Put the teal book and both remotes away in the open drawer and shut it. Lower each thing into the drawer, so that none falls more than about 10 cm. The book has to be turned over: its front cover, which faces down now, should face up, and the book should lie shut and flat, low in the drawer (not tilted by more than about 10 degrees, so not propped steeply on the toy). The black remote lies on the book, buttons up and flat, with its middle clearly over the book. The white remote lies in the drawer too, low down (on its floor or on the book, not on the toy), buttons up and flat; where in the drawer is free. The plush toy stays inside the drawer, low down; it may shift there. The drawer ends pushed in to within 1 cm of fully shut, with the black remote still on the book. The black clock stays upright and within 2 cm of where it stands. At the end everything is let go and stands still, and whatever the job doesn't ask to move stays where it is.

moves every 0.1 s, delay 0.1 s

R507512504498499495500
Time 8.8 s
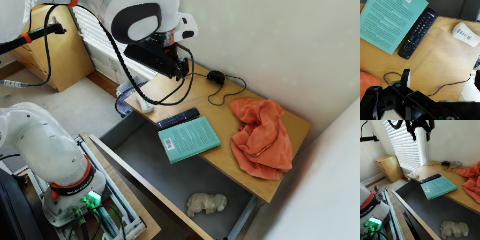C554 R491620387501598521415490552084e398536299

R515525509495498490500
R521535512493497485500
R523543512490496482500
R523547510489495481500
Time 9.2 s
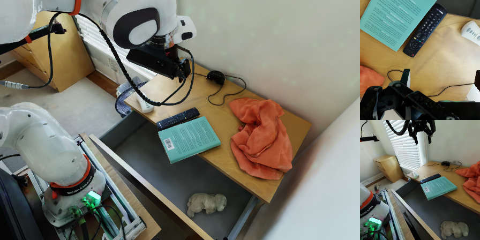C554 R494628390511598517413502549084e399535302

R520539506491496483500
R517540501491494483500
R515541498490493482500
R511532496492494485500
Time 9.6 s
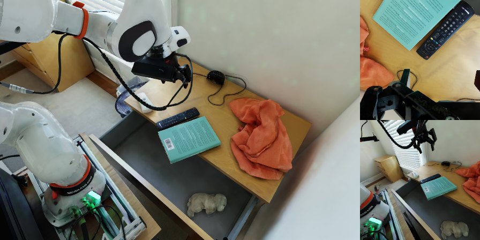C554 R499641392527596508412522542084e402533311

R506535494491492485500
R504537491491490484500
R504530491493492487500
R499532489494491488500
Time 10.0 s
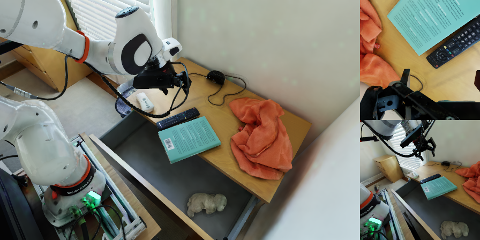C554 R500652390541591501413539530084e404532318

R498532488494490488500
R497531486494490488500
R494532485494490490500
R494529485495491492500
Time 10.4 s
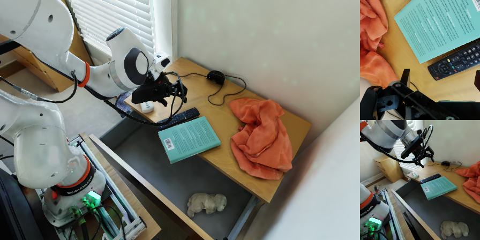C554 R499661385552586499416551517084e404532325

R494526486495491493500
R493525486496491493500
R492525487496491493500
R491528485496490493500
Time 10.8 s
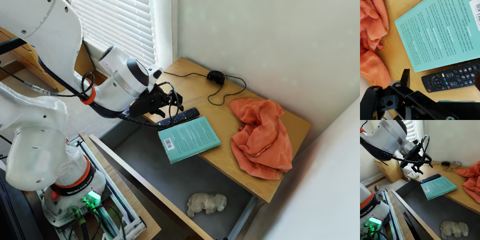C554 R496669380559581499419559505084e407533331

R490530482495490493500
R490533478494490492500
R489535476494489491500
R489533478495489492500
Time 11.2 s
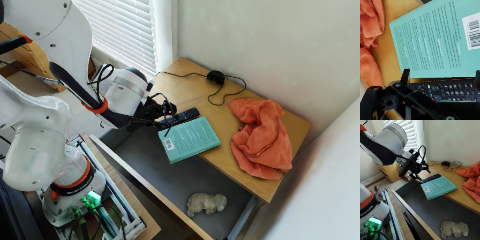C554 R492679373564577501424564492084e413533333

R489529482496490493500
R490524486497491494500
R491519490498492494500
R493515492498493495500
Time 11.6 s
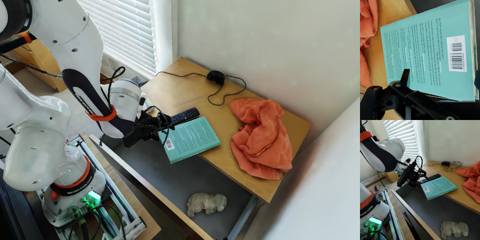C554 R489687367568573503428567481084e421533334

R494512494499494495500
R496509496499495496500
R496508497500496496500
R497507498500496496500
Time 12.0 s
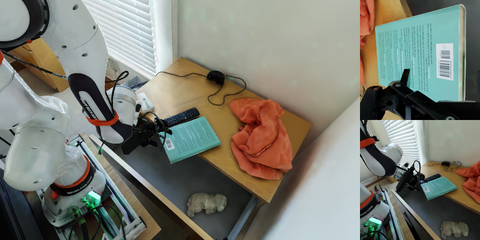C554 R487690364570572504431568476084e426534335

R497506498500496496500
R496506497500496497500
R497505499501497497500
R499502500501498498500
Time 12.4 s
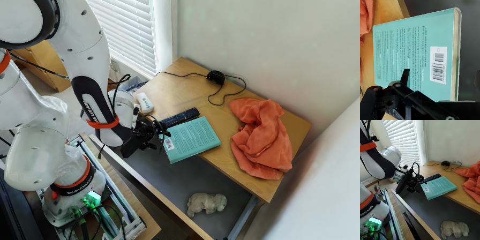C554 R486693363571571505433569473084e429535336

R500501502502498498500
R501499503502499498500
R502498502502499498500
R501498502
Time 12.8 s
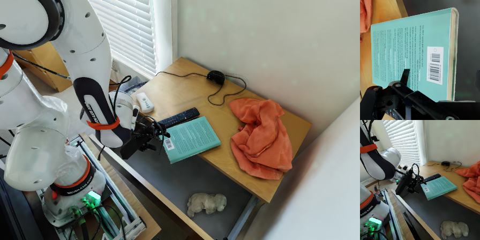C554 R486693363571570506433569473084e430535336

R501498502
R500499501
hold
hold
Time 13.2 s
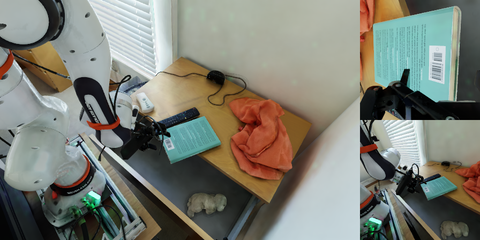C554 R486693363572569507434570473084e430535336

hold
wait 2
R509507500
R517512501
R521517501
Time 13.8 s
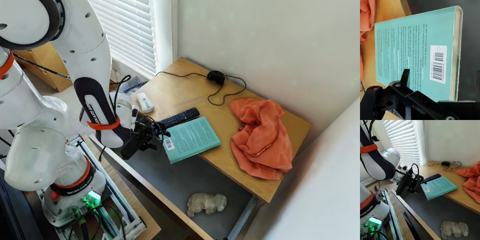C554 R487693364573568508436572473084e432536336

R522521500
R518519499
R516518498499502502500
R514516497
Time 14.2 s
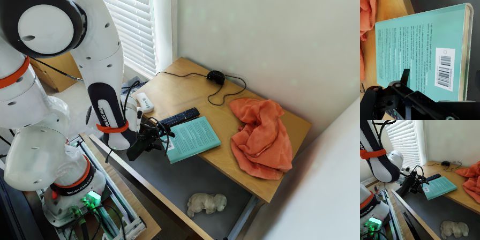C554 R491696365573568509436572474084e440538336

R514515496
R513514496497501502500
R514513496497501502500
R514512495497501502500
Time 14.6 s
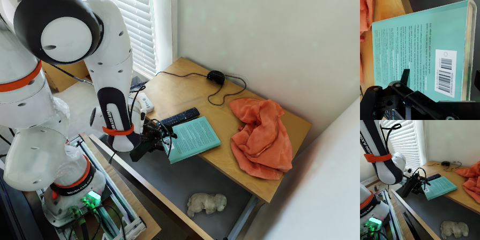C554 R493699365573568509436572475084e446540336

R514512495497500501500
R512510494497500501500
R509509494497500501500
R507507494497501501500
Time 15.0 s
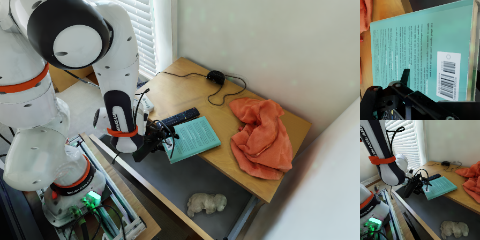C554 R495701366573568510436572475084e449542336

R507505494497501501500
R507504493496501501500
R507503493496500501500
R506503493497501501500
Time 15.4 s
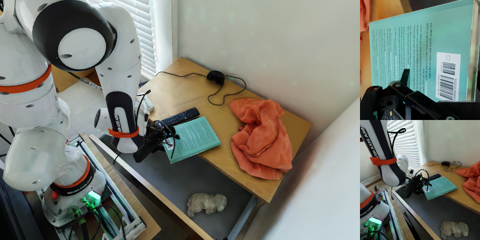C554 R496701365573568509436572474084e451542336

R503503495
R500503498
R499502500
R498501501
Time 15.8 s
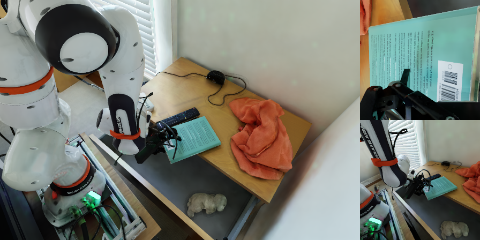C554 R497702364573568507436572473084e452543335

hold
hold
hold
hold
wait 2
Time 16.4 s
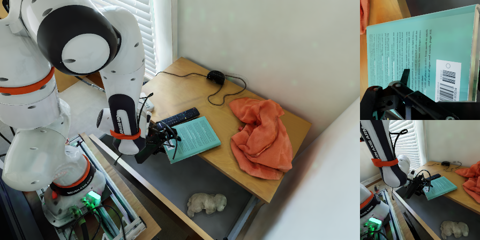C554 R497702364572569507435571473084e452543335

hold
R500498501
R500498501500499500460
R500498501500499500460
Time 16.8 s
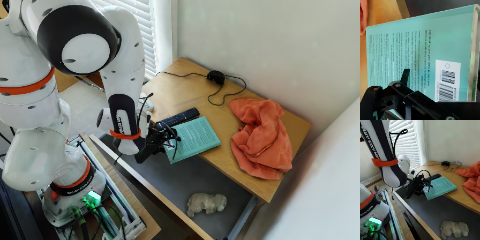C554 R497702364572569507435571473082e452543335

R500498501500499500460
R501498500500499500460
R498498500500500500460
R498499500500500500460
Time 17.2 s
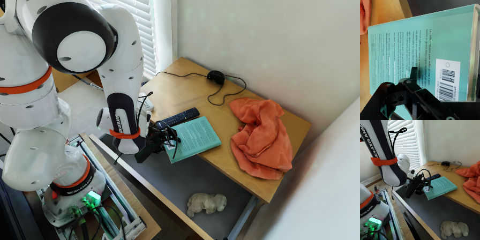C554 R497701364572569507435571473066e451542335

R498499500500500500460
R498499500
R498499500
R498499500
R498499500
R495495498
R492491497
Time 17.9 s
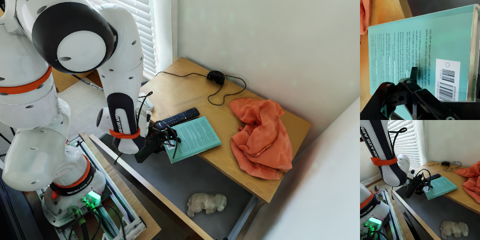C554 R497701364572569507435571473065e450542335

R490480496
R489470496500500501460
R494453497500499501460
R499439499500499500460
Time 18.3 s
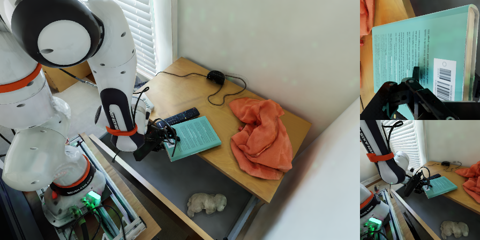C554 R496696364571570507433570474058e440538334

R509428501500499498460
R517420502499499496460
R528417505499499495460
R538417507499499495460
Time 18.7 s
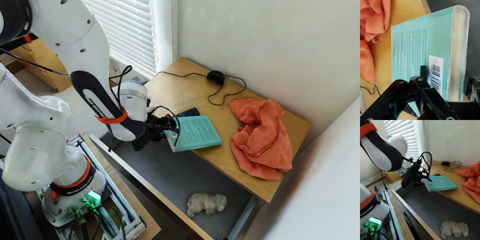C554 R498678367569572507432568474037e416533332

R532418504499499495463
R524421498499500496468
R513446493499500497473
R510465489498501496475
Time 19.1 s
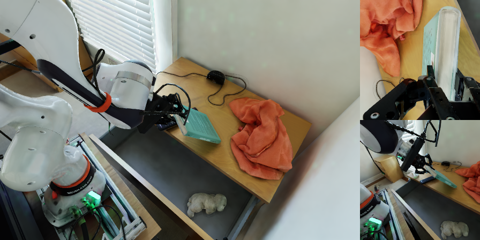C554 R503657371569572509432568474025e398534331

R510480488498501495475e477507508
R509490488498502496475
R510493489498502496490
R511493490498502496490
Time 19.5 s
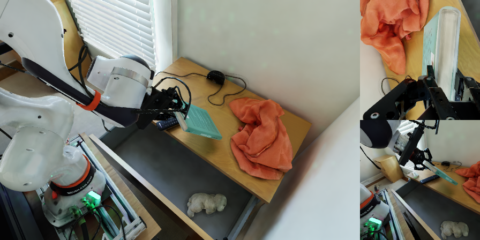C554 R504654370570571509433569473025e391536332

R510493492498502496490
R508493495499501497490
R506494498
R504496501
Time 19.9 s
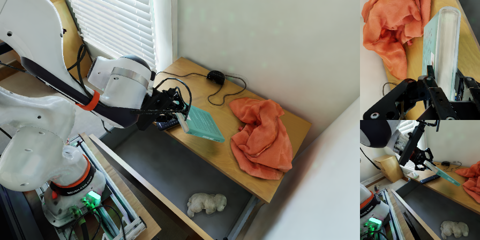C554 R505653367571570507434570473025e390536333

R502498502
R502499503
R501500502
R500501502
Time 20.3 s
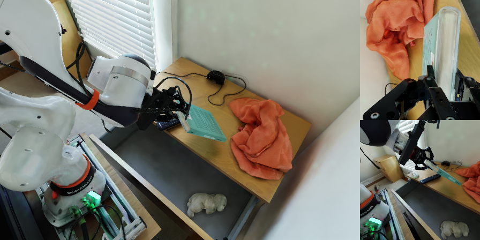C554 R506652368572569507435571473025e389536334

R500502501
R500502501
R500502501
R500502501
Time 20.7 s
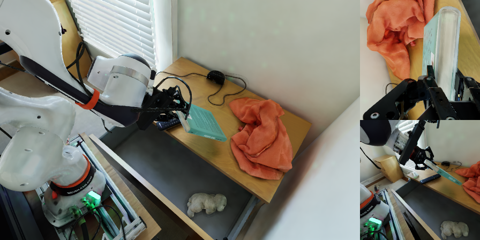C554 R506652368572569507435571473025e389536334

R500502501
R500502501
R500502501
hold
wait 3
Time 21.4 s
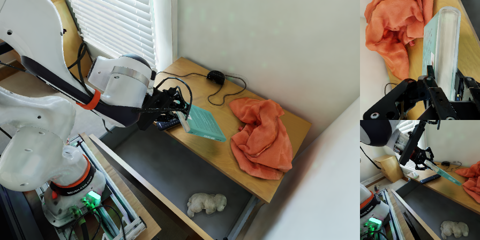C554 R506652368572569507434571473025e390536333

hold
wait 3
R492494488497497502490
R484488476494493505490
R477483467492490508490
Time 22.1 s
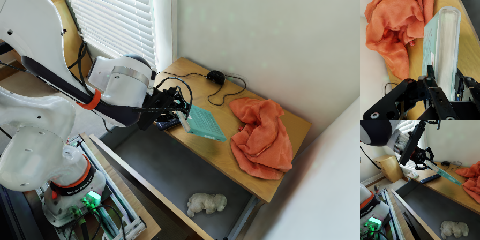C554 R505652367570570508434569471025e389537334

R474480457489488509490
R472479452488486509490
R476483460489488508490
R477487463489485508490
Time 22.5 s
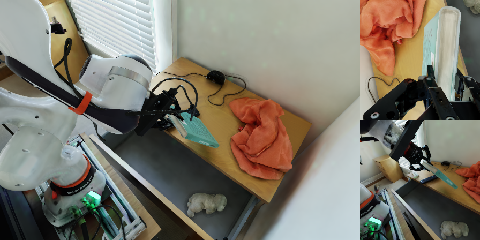C554 R499648356562578509433559456025e384539334

R477491465489482509490e496500491
R479496466489479510490
R482500470489477510490
R486507478490475510490
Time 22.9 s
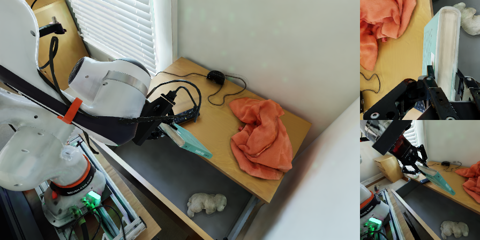C554 R494646344556583508438548438025e383538331

R489512484490473511490
R491518489491472511490
R493522492491472511490
R495527495491472510490e551486486
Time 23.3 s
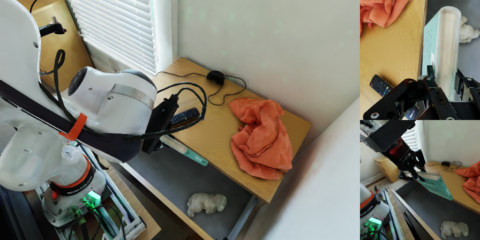C554 R492650337548587511453536420025e390535325

R497530497491472509490e553489490
R499533498491472508490
R501535500491473506490
R502537503491473505490
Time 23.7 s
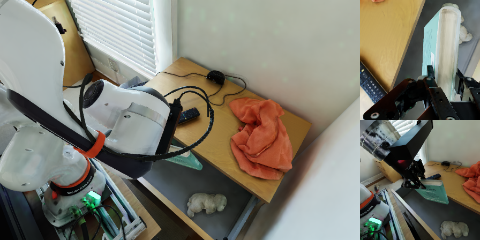C554 R492659334540591512474524406025e403532321

R500539505490473504490
R498541506489473503490
R497542505489474502490
R495543506488474501490
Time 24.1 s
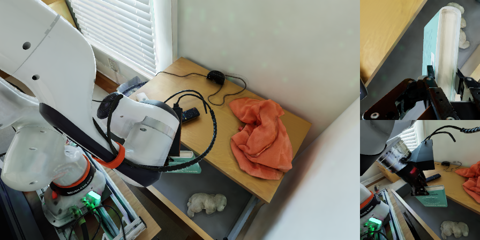C554 R494670334537592510499512401025e416532318

R493543507487475500490
R489543510486476499490
R485544512486476499490
R482542514485477499490
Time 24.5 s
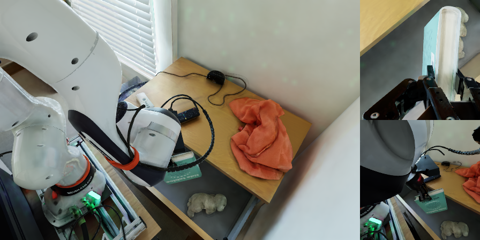C554 R495682335539592506522496403025e427533320

R480541514484477498490e528507523
R477538514482479497490
R472536515481480497490
R467531518479481497490
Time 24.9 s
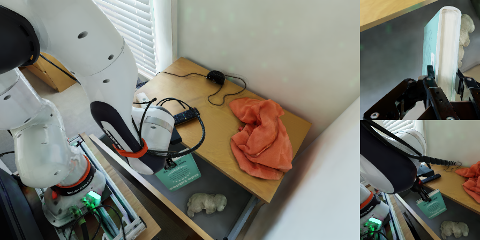C554 R494693340544590499542479412025e435535326

R463526520478482497490
R460520522477484496490
R457516521476485496490
R456513520475487495490
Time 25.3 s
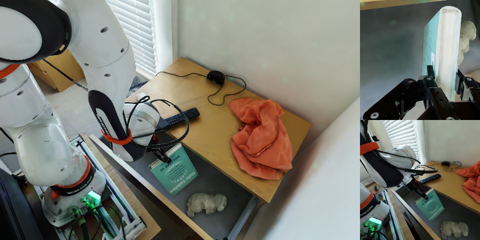C554 R487700349551585488552458426025e437537335

R456512519474489495490e486509548
R458517516473491493490e489519563
R460523514472493492490e490530577
R469535510474495491490
